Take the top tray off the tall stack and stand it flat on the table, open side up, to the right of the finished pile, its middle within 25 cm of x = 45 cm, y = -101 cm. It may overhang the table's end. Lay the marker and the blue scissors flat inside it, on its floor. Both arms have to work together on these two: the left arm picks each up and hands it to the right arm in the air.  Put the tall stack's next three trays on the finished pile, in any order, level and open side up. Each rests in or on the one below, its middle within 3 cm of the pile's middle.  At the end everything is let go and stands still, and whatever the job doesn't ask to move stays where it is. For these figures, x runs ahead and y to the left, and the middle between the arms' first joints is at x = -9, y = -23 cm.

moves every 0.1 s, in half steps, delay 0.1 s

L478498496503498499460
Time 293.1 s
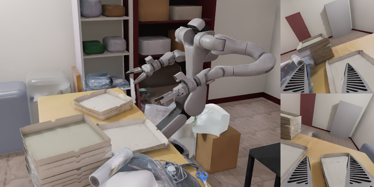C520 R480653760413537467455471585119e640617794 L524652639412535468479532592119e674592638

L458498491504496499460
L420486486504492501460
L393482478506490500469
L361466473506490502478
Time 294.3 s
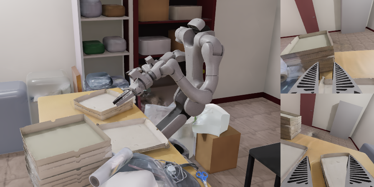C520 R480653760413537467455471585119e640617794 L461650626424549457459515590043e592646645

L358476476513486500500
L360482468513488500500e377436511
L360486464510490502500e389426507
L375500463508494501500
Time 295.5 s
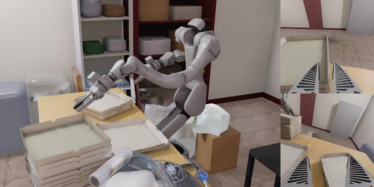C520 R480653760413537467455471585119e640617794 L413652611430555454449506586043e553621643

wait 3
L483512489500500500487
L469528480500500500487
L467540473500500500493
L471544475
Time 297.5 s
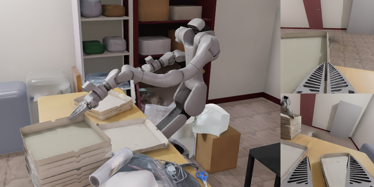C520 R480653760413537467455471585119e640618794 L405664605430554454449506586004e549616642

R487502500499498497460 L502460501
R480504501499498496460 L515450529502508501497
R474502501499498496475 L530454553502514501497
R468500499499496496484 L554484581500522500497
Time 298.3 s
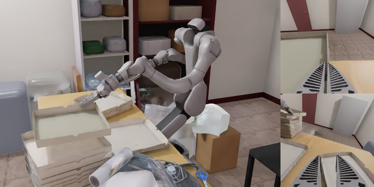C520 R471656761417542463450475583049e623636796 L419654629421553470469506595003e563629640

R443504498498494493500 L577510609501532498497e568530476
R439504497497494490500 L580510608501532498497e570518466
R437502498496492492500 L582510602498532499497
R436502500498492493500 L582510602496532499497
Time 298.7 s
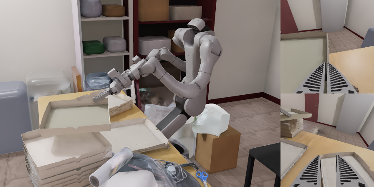C520 R460658761422547459445479581049e603649799 L433654652416554489490505599003e575634636

R436504500499494491500 L581512610499536497497
R436502500499494491500 L581510612501538498497e556478450
R438502501498494493500 L582510608498536499497e553464441
R437502503498494493500 L579506599497536501497
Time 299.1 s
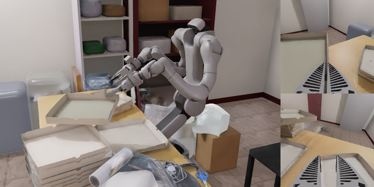C520 R449660761427552454440484578049e581654803 L449656674416554510515506599004e586634630

R439504503497494490500 L578506603498538499497
R439502503499494491500 L577522605499540497497
R437502503499494491500 L573536603500540500497e531452456
R438504501499492491500 L565558590500536500497e531456462
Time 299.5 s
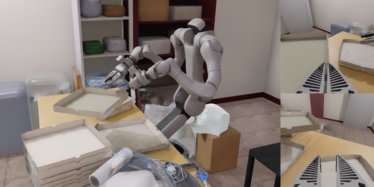C520 R437662761433556451435489576049e563653806 L464659697422554532541506591004e593628622

R441506500497492490500 L559572579497534501497
R441504500499492491500e423480502 L551574572498530499497
R439502499498492493500 L544570565500528500497
R436500500498494493500 L530552547500520500497
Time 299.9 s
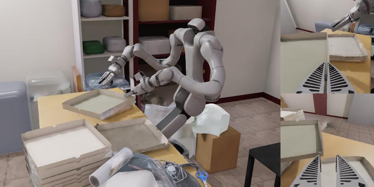C520 R426664761440560446431496572049e548649808 L475673714432554549562506578004e596623618

R437502496499494491500 L520536533500514500497
R442500483499492491500 L508514513500506500497
R444498478498494493500 L501502503
R460494464498494495500
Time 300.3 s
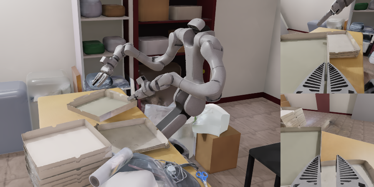C520 R415667760447564444428501569049e535644807 L479680720436554555568506573004e596623618

R473494450497496497500e464480489
R491494448e481492489
R500496458
R507496456
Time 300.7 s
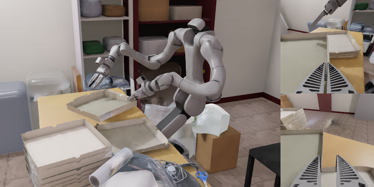C520 R411666751450564442426503567049e528641805 L479679720436554555568506573004e596623618

R509498458
R507498469
R506500472
R504500478
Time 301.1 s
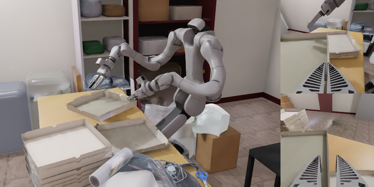C520 R413666744450564441426504567049e528642801 L479679720436554555568506573004e596623618

R502500482
R502498490
hold
hold
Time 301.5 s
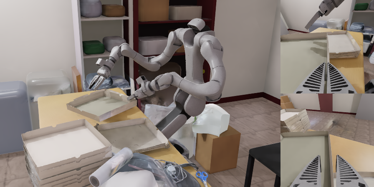C520 R413666741450564441426504567049e528643799 L479679720436554555568506573004e596623618

hold
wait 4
R490514492501498498480
R483526483499498496480
R474536478500498494492
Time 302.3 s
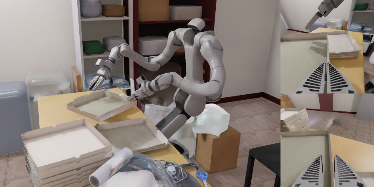C520 R413668740451565441426504567033e527642798 L479679720436554555568506573004e596623618

R470542472500498494500
R473538480
R483534488
R493532491
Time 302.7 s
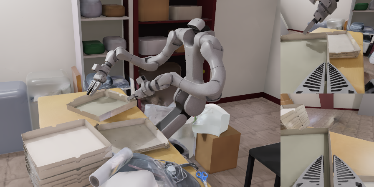C520 R408676736454566441425507566029e524641794 L479679720436554555568506573004e596623618

R498530493
R501520496500500500471
R502510501500500500471
R500504500500500500489
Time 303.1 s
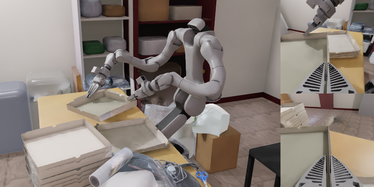C520 R407680734454566441425507566007e525642792 L479679720436554555568506573004e596623618

hold
hold
R499504502
hold
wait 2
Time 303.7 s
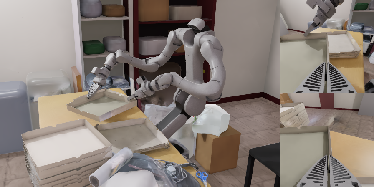C520 R407680734454566441425507566003e525642792 L479679720436554555568506573004e596623618

hold
L500500500500500500537
L500500500500500500537
L500500500500500500527
L500500500500500500506
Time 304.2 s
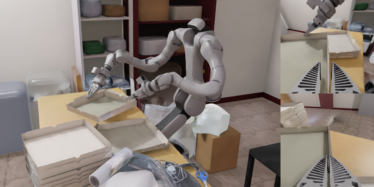C520 R407681735453566441426506567003e525642792 L479679720436554555568506573037e596623618

hold
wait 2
L506480494
L515460488
L525444466497500503500
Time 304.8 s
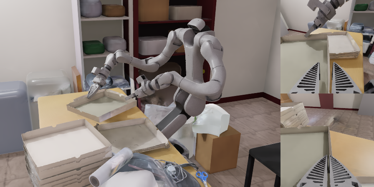C520 R407681735453566441426507566003e525642792 L479676719436554555568506573039e597621616

L536438449496498505500
R503500520500504500498 L537474409488494509500
R504500542500508500498 L536510383485492512500
R506504577500516500498 L539532369481492512500
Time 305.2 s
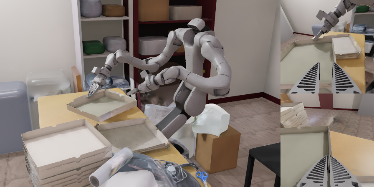C520 R407680736452566442426506567003e527643793 L483665704431552550565514575039e608608611

R508508601501522503498 L543542369480492510500e579390493
R514512620501526503498 L547548366476494506500e560390505
R519514628502528501498 L563564374478496503500
R520516633502528501498 L575574374473500499500e602500529
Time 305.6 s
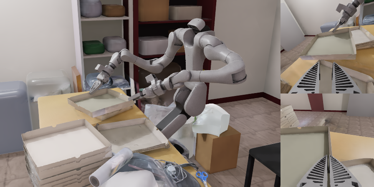C520 R408680757442564450438505578003e534646798 L485665678422549538557532576039e624590609

R520516633501528503498 L585578361469500497500e625536537
R519516635502530501498 L594586347469496493500e622534540
R520516633502530501498 L590580364472498490500
R520514633502530501498 L576556383472502490500
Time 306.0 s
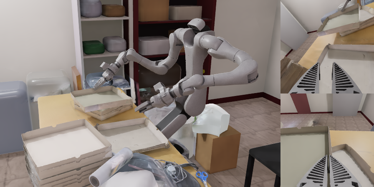C520 R411681785432563463455503589003e544650802 L497674651422556527558549565040e641591614

R521516631500532500498 L575548382470504489500
R521516631501532498498 L578542384468506484500
R522516632499532497498 L580538384466506481500
R522514633501532498498 L583536388467508480500
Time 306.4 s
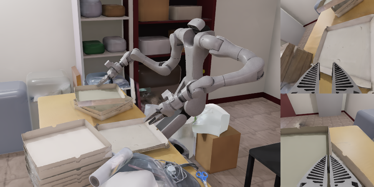C520 R414683811425563479475503597003e549652802 L510681626427567515564559550040e651588618

R522514633501534498498 L585534388468508478500
R521514631498534499498 L588530387467508473500
R521516631498536499498 L589530390468508471500
R519514630500536500498 L590530392468508471540e511494506
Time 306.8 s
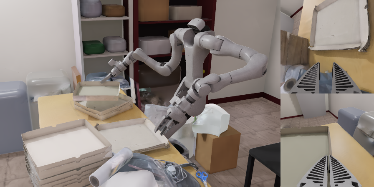C520 R418685839422563497499502600003e550652802 L526685603439579501576558531040e655583620

R517510630500536500498 L592528393467508469540e507500505
R516510631498538499498 L587520389469508469540
R514508631498538499498 L585520390469506468535
R513508628500538500498 L591528395471506464525
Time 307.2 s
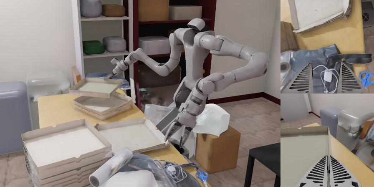C520 R422688866425564518525502597003e544650800 L544690580457589484588545514093e655582620

R510506629499540502498 L593528397471506462510e483502489
R506506630499540502498e424466485 L595528396471506462500e480508491
R503506627499542502498 L585518395471506464500
R497520618499540504498 L580518403472504464500
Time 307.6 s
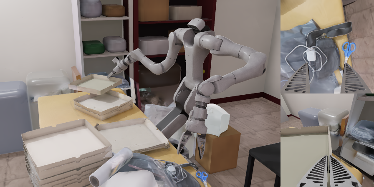C520 R426691894433564539551502586003e532645798 L562695558480592466597523503109e651581618

R496536616499538502498 L580524414476504466500
R495568583499528502498 L563518433482504474500e479512492
R492588552499518502498 L548512449485502482500e489516496
R495586526497510501498 L515500471492500493500
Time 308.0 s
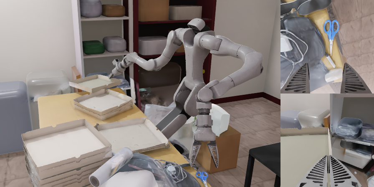C520 R427702914444564553570502572003e520637800 L576699543497588453600502498109e645580615

R493566512 L506500489
R495546507 L503500497
R499538504 L505500498
R499518502 L505500498e508510503
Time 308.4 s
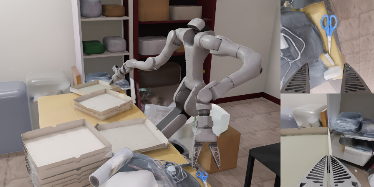C520 R426715916445564554571502570003e518634804 L577699541499587451600500498109e644581615

R499504502 L505500498e508510503
hold
hold
hold
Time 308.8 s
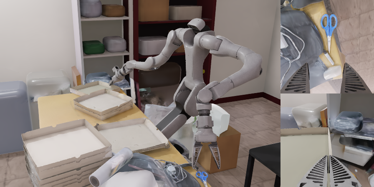C520 R426717916445564554571502570003e518633804 L577698541499587450600500499109e645582615

hold
hold
hold
hold
hold
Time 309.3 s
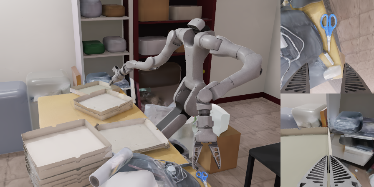C520 R426717917445564554572503570003e518633805 L577698541499587450600500499109e645582615

R500504500 L502516518507500505460
R500510500 L504530536512500509460
R500512500 L509548558521500512460
R501514498 L511560574527498514479
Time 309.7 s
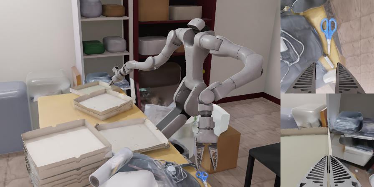C520 R426717917445563554572503570003e518633805 L578702545496589455600504499061e647583616

R501512496 L513554564525498513488
R504512495 L512542549519498511500
R505510493499500497528 L509524527511498506500
R505510493499500497528 L505510510
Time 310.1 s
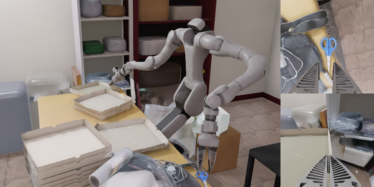C520 R426717918445563555572503569006e518632806 L580711555489594468599512500044e652585618

R504510495499500497520 L501504504
R501506496 L499502504
R501504498 L499502504
L499502504
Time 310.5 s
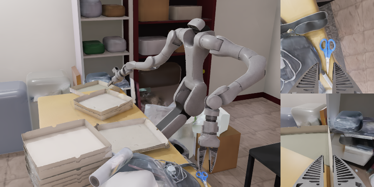C520 R426719917445564554572503569029e518632805 L580712556489594469599512501044e652586619

hold
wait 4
L498516499
L496534499
L491538495
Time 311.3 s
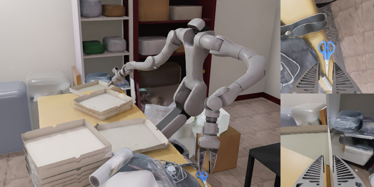C520 R426719917445564554572503569029e518632806 L581715557489595470599512501044e651586618

L488536491
L491524490
L491514490
L492512493
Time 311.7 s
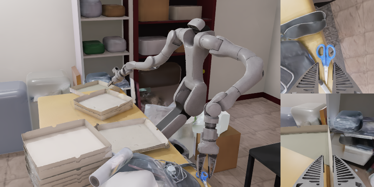C520 R426719917445564554572503569029e518632806 L580723558489595470599512501044e647588617

L492512493
L492504493497500501479e501514503
L494498494497500501479e505512504
L495496496499500502490
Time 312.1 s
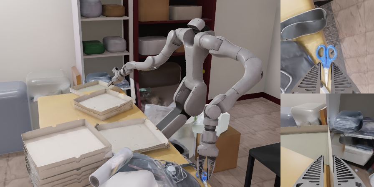C520 R426719917445564554572503569029e518632806 L580725557489595469599512501030e646589616

L496498499
L496498499
L497498497
L499498497498500499474
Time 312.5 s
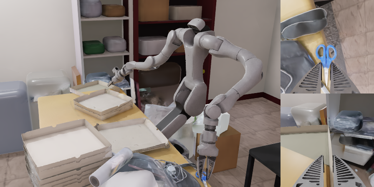C520 R426719917445564554572503569029e518632806 L580725557488595470599513501027e647590617

hold
hold
hold
hold
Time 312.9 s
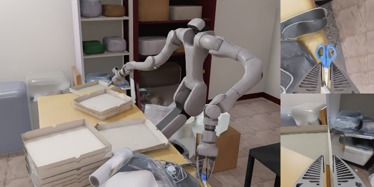C520 R426719917445564554572503569029e518633805 L579725557488594469599513501027e647590617

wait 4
R504480495 L500480500
R507460492 L500462500
R514432484 L500442506
R521414478 L502428513503502499490
R518400456499494504540 L483424534506506506490
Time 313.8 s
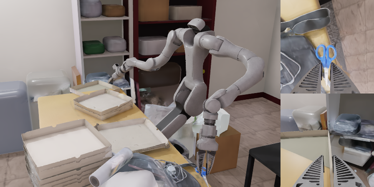C520 R427707915445563555572502569029e520636800 L578714555488594468599513501027e651588618

R515398435495486507540 L468426554509508512490
R507420409494476511537 L449440575511510517490
R501440392493468512519 L433450586511514521490
R493466374492462516509 L425456590513514524490
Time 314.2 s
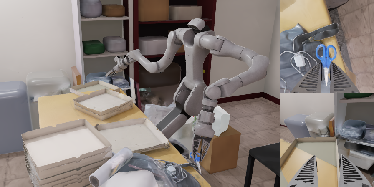C520 R428688901435561546562509578078e527643794 L569699565477594473597523496027e658586623

R491476371492460516500 L419458590515514524490
R497486367489458513500 L416460591514516526490
R499486368487458512500 L412460591511516528490
R505486370487460512500 L413466594511516528490
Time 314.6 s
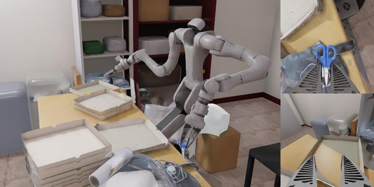C520 R425681875418554520536521591083e540650794 L553691583459590484591539489027e662587626

R508486367485460512500 L411472598514516526490
R512488366484460509500 L411480598514516526490e491506495
R516488368485460507500 L409486597514516526490e484506490
R522490370483462505500 L416492597514518526490
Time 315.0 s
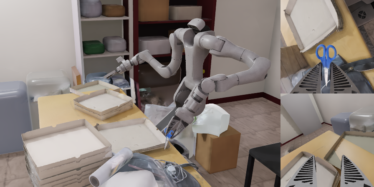C520 R426678847413548490507533594083e550653796 L536687602442582497581556484027e662590626

R527492372482462502500 L414490596514518526490
R534494372481464499500 L415490595512518526490
R539496374480464497500 L415488593511518528490
R545496371477464494500 L417486593511518528490
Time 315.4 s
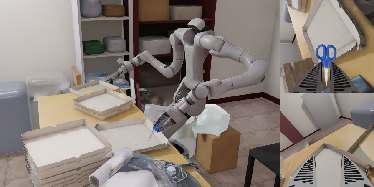C520 R430676821418543461482544588083e556654800 L519686623429570513567572482027e657594623

R548496375475466493500 L419484594512520526490e443508469
R553494379472468490500e524496534 L417480593512520526490e432506465
R556494380471470487500e523494536 L420482590512520526490
R564500389474472484500 L419474590511520528490
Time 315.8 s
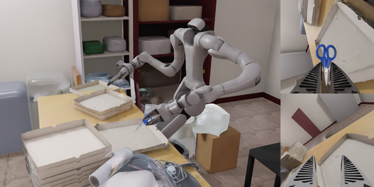C520 R439674794433537435465561571083e559653804 L504686644421554530551584482027e646598618

R565496385472472483500 L417466587511520529490
R568490384466472481500 L416454584511522529490
R569488387465474479500e508496513 L414444584511522529490
R568486389464476476500e513496517 L417432587512522530490e437578509
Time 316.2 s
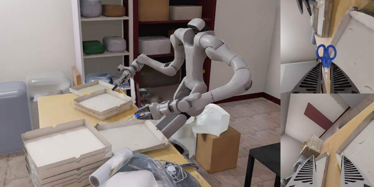C520 R452672770452527417461578548083e561653806 L492683665420538547534593484027e631606614

R572494396465480473500 L422430593515522529490
R570490400464484470500 L428430597516524527490
R568490406465486468500 L433428597516524527490
R565490415465488466500 L439434586515522524490
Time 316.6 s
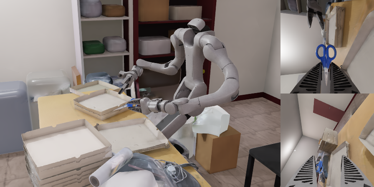C520 R466669747468511406472594520083e564653809 L479674686424519562515598489027e618620617

R562488418466490464500 L446442578513520522490
R556490427470492466500 L460452558511514517490
R552490434471494468500 L470462542509510512490
R540490449477496477500 L485480522504506506490
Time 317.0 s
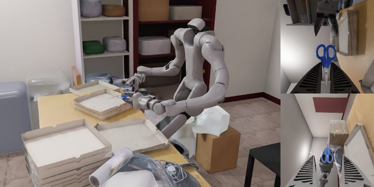C520 R477666730476495403494600496083e568653808 L470665700431504572502600495027e605628621

R531492462483496483500 L494490506
R515492482490498492500e513498511
R506496496e509496516
R497500508
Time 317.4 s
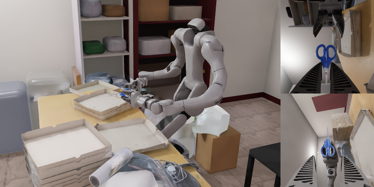C520 R483665723478488403505599487083e571654806 L469663702432503573500600496027e602629622

R499496504
R499496502
hold
R499496502
hold
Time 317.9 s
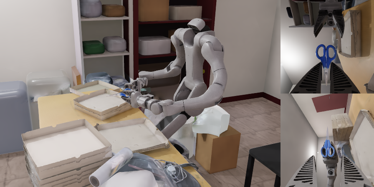C520 R482665723477488403504599486083e571654807 L469663702432502574500600497027e602629622

hold
R495496485
R491494467
R486490450501500503500
R482488444e491498507
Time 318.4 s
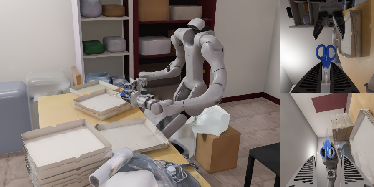C520 R482665720477488403505599487083e571654806 L469663702432502574500600497027e602629622

R485486452e492494523
R485500471
R492500476
R493494472e491496514
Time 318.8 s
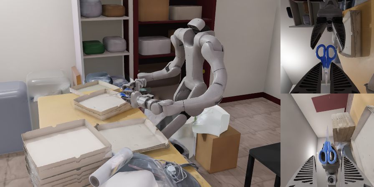C520 R479664711477489403504599487083e570654807 L469663702432502574500600497027e602629622

R496492482499500502460e492494516
R494498500503500503460
R497498501501500503460
R497500501500500500460
